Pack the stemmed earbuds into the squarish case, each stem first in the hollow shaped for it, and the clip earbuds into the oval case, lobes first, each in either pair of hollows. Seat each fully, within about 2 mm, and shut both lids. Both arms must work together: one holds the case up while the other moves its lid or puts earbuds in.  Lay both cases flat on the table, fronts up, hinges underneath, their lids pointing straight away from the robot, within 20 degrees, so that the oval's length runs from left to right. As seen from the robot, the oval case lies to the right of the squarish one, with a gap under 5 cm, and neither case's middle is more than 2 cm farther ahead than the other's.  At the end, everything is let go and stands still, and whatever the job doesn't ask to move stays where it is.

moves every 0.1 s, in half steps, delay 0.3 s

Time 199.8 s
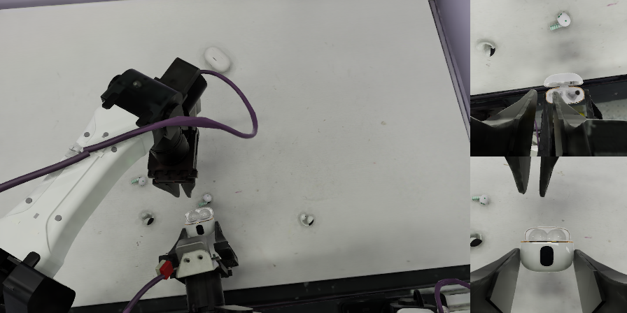C574 R488669268482526595597489521054 L480665283509599489599490494016

L454516513504558502500
L456518513506558501500
L458522514506558501500
L459526512504560500505
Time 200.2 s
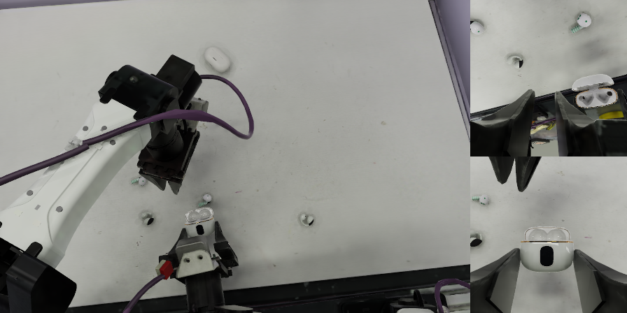C574 R488669268482526595597489521054 L474667286505599489594492468022

L459524512506560499505
L459524512506560499506
L459524512508558499500
L462516514510558497505
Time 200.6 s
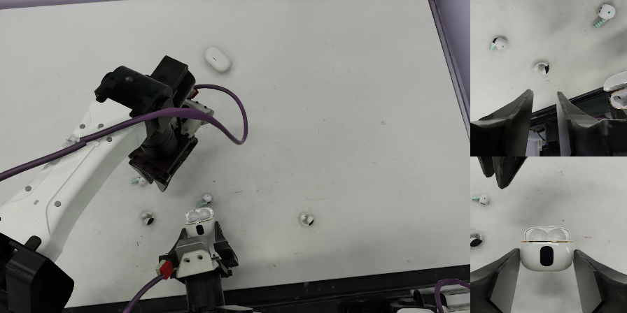C574 R488669268482526595597489521054 L468671289502600490581493441027

L464512514511558495500
L466508515513558493500
L466504515513560491500
L468506515513558491500
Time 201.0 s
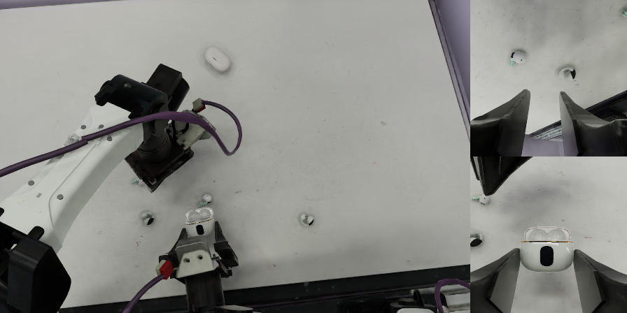C574 R488669268482526595597489521054 L463677290500599490565493424032

L472506515513552491500
L479504512511542493500
L485504506509530495500
L492502501509520495500
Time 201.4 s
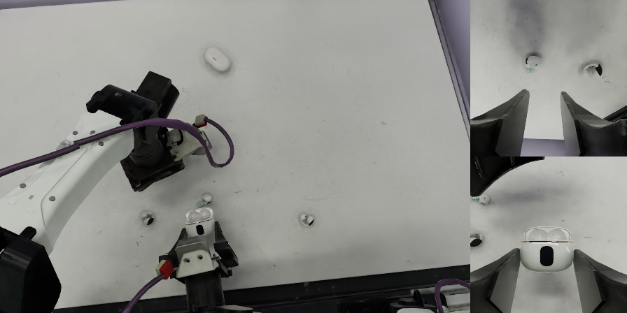C574 R488669268482526595597489521054 L458681291500600492543493410033

L492502497506514497500
L493500493504510496500
L492498495504508496500
L493500493504506496500
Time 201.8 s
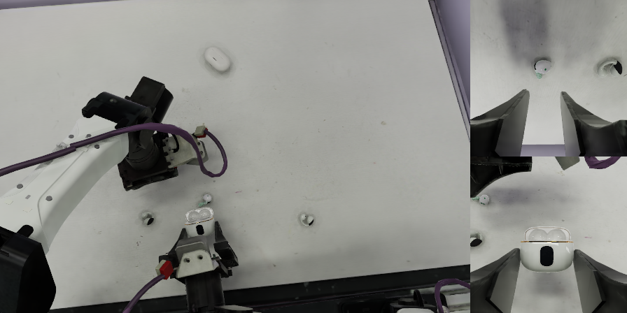C574 R488669268482526595597489521054 L455684292501600493529493405033

L495496491504504498500
L497492494
L499486494
L499486494
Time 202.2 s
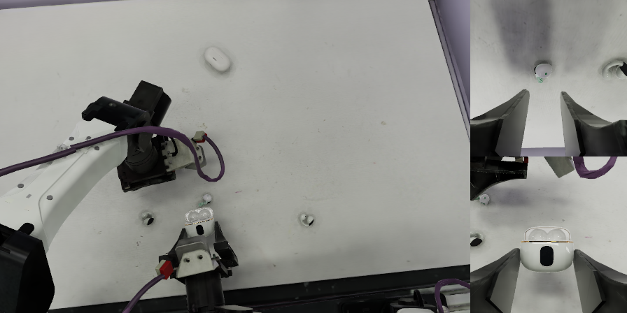C574 R488670268482526595597489521054 L454686292501600493525493404033

L499486492
L499486492
L501486492
L500488496
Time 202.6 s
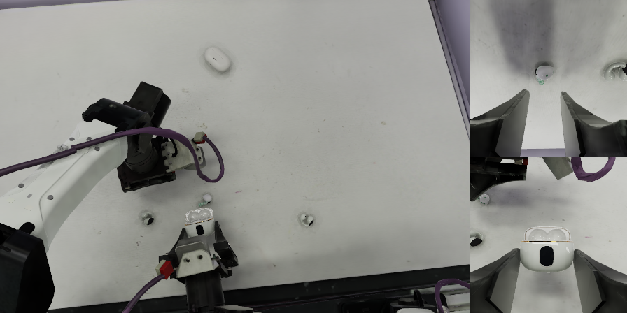C574 R488670268482526595597489521054 L454687293501600494525494403033

L500496498
hold
L500504498
L500504498
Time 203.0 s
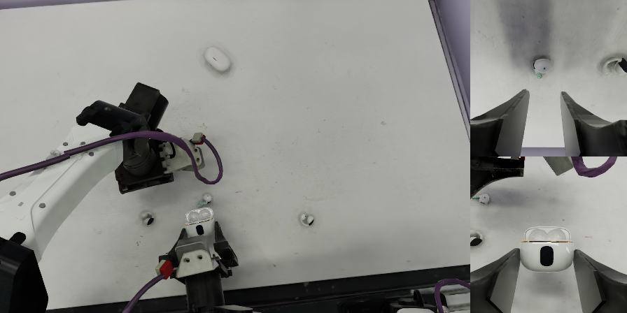C574 R488670268482526595597489521054 L454685292502600496525496403033

L500504498
L500504498
L500504498
L500504498
L500504498
L500504498
L500504498
L500504498
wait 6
L510510503497498514500
L517516508497494528500
L515512510497494528500
L517506510501492526500
L509496509503490524500
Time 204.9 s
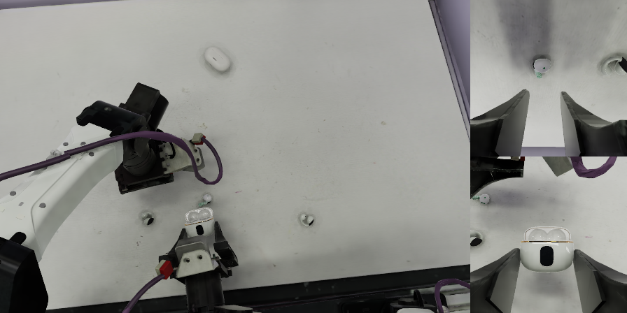C574 R488670268482526595597489521054 L454686292499600495525495403033

L507494513503490524500
L503494512502492518500
L502498504501494512500
L498498500503494508500
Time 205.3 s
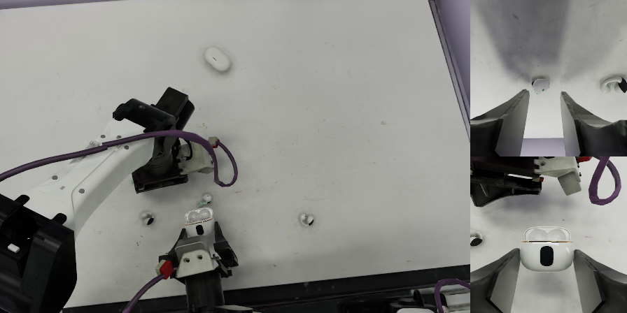C574 R488670268482526595597489521054 L457690293486599493527497404033

L498500504503496506500
L498506504504496504500
L500506504
L500504502
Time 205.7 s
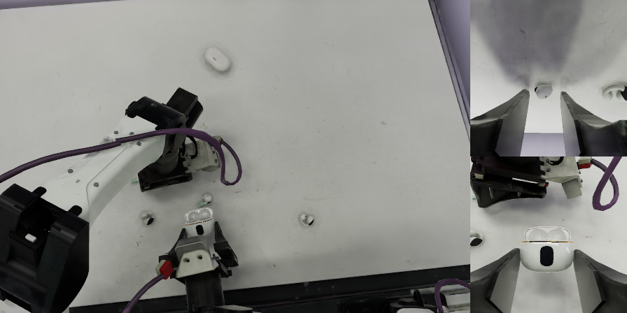C574 R488670268482526595597489521054 L458691293483598492528497404033

hold
hold
hold
hold
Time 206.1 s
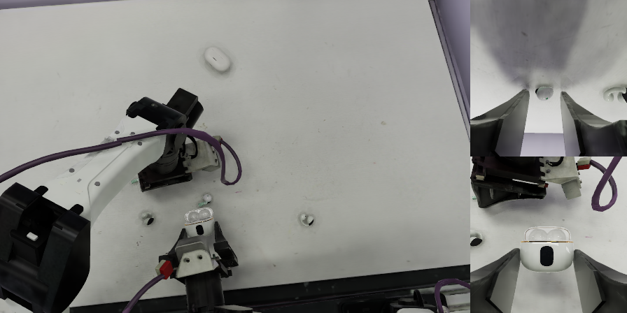C574 R488670268482526595597489521054 L457692293483598492528498404033

L500504502
L502508502504498504500
L502508500502500504495
L502506500500500502495
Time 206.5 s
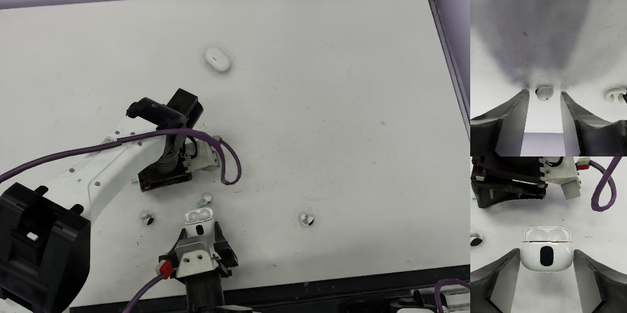C574 R488670268482526595597489521054 L457692294482598493529499404033

L500504500500500502492
L500502500500500500492
L500502500500500500492
L500502500500500500492
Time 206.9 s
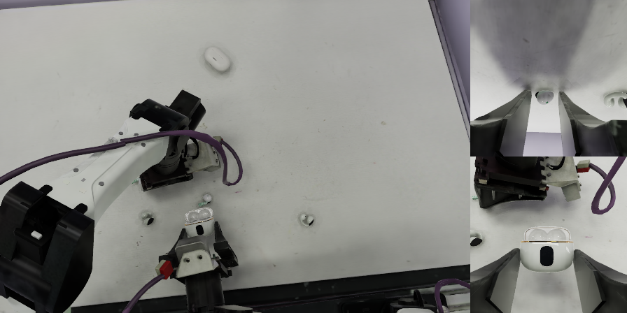C574 R488670268482526595597489521054 L458693294481598494529500404028

L500502502500500500492
L500502502500500500492
L500502502500500500492
L500502502500500500495
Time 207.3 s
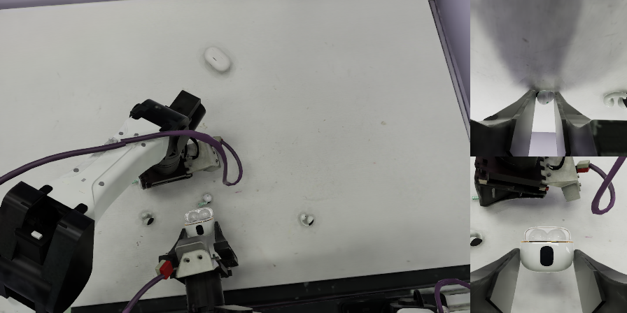C574 R488670268482526595597489521054 L458693293481598493530499405019

L500502502500500500506
R494496503504500500490 L498482496
R487492505506500503490 L497462492496498502500
R479486508508500505490 L495434493498488496500
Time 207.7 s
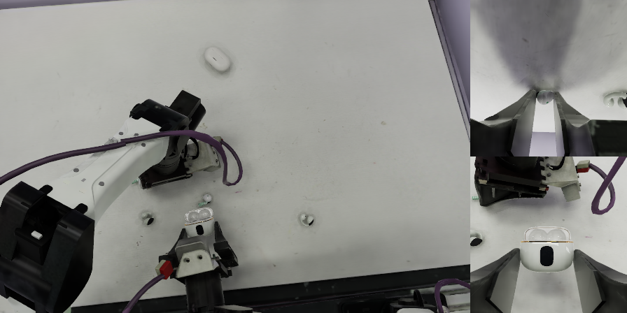C574 R488670268482526595597489521054 L458693293481598493530499405018

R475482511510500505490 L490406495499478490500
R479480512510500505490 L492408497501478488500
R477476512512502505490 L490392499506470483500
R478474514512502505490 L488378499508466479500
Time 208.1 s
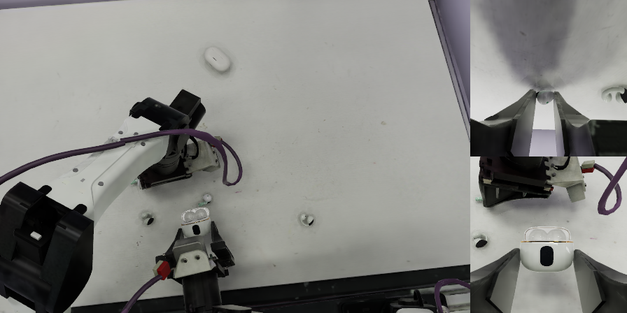C574 R486670268481525595597491522054 L457691293480598492531498405018

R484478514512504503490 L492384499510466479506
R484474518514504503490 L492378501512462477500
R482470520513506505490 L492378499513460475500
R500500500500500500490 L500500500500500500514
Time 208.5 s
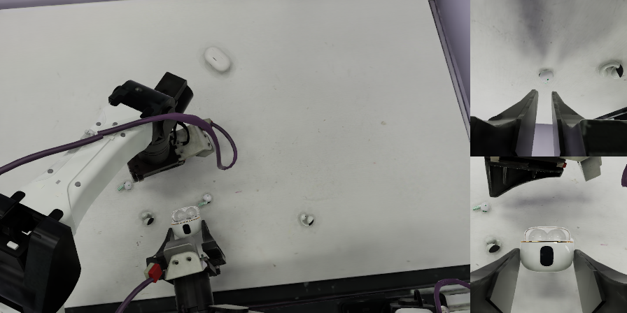C574 R482669268478522595597493524054 L455681295486599492543499410013

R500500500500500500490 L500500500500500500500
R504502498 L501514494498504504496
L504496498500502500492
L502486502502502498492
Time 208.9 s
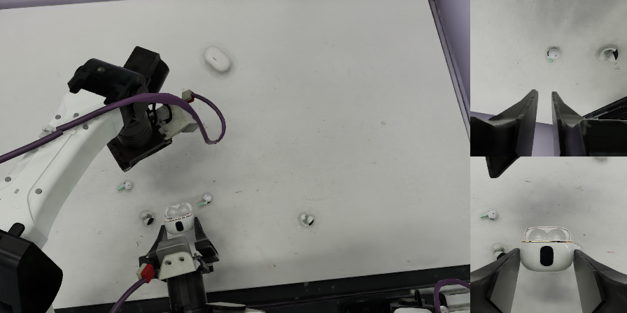C574 R479668269477519596597493524054 L453672297492600495554500416019

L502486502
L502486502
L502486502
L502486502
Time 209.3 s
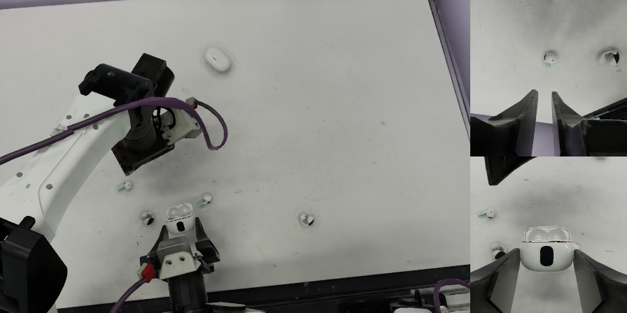C574 R479668269478519596597493524054 L453675296491599493553499415014

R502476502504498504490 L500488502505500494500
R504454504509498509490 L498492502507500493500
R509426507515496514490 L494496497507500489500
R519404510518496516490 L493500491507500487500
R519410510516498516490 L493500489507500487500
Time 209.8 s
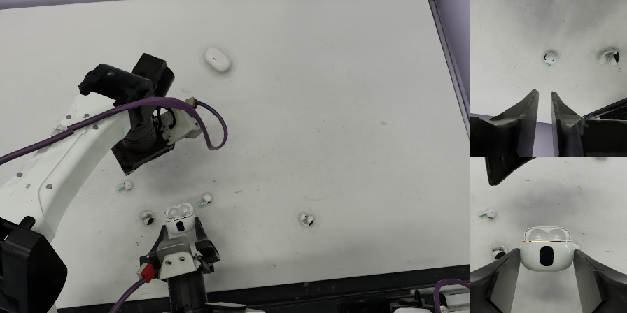C574 R479667269477518596597494525054 L453675296491599493553499415013

R521400512518500516490 L491504491507498487510
R527402515521500514490 L491508491507498487510
R535404516521502512490 L491510491505496487507
R538394518523502514490 L489510489506496485511
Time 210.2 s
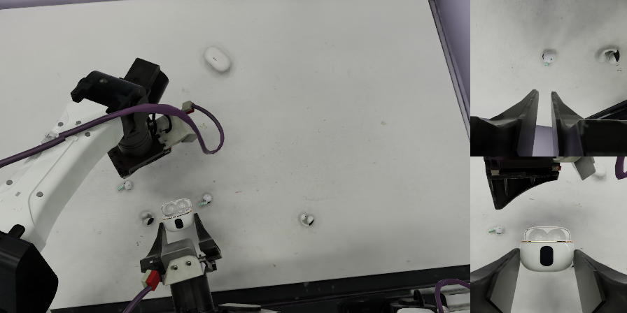C574 R480658270473511596596498527054 L452675295493600495552499415014

R538390518523500514490 L489510489506496485511
R539396516521500514490 L489510487506498485508
R529426511515498510490 L497506494505498488500
R523438508515498508490 L500506496505498488500
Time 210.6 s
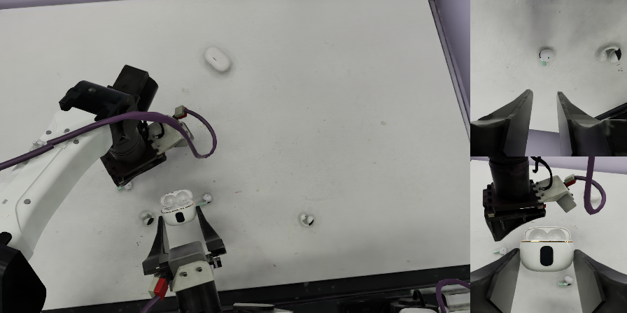C574 R482646272472501596596501528054 L450677292497600495553498415029

R519450508514496503490 L500508498505498490500
R517454508514496501490 L499510494505498490500
R515454508512494503490 L497506494505498492500
R512456505512494503490 L498504496505498492500
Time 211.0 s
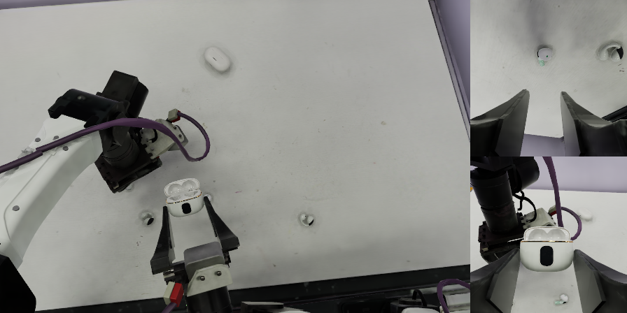C574 R486635273474493596596505526054 L448678291500600496554497416033

R508464503510492503490 L500502500505498492500
R506470503510492501490 L500506498503498492500
R506474503510492499490 L499512494501498494500
R506472503510492501490 L499516492501498494500
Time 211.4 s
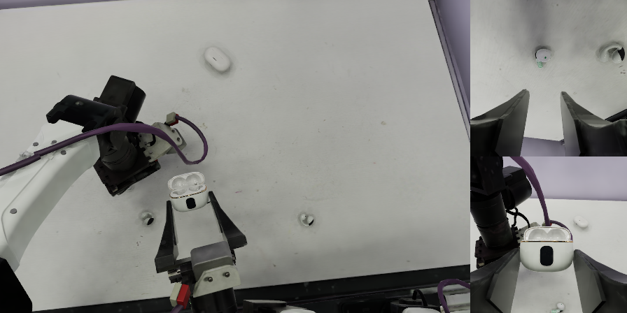C574 R488630274476489596597506525054 L448680290501600497554497416033

R506470503510492501490 L499518492
R506472503508492501490 L501516494501498494500
R504476502508492501490 L500510496501498494500
R502482500506492499490 L502506498501498494500
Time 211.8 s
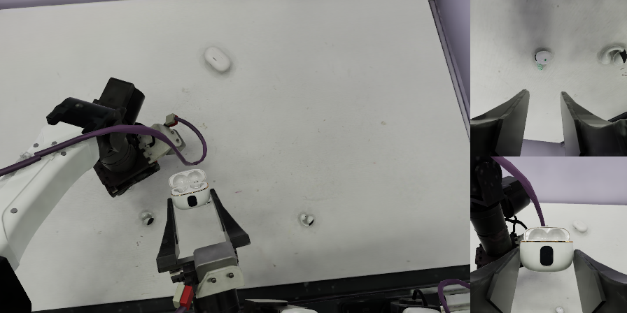C574 R489628275476487596597507525054 L447681289501600497554497416033

R500486500506492499490 L500504496501498494500
R498488500506492497490 L500504496
R498488500506492497490 L500504496
R500492500506494497490 L500502496
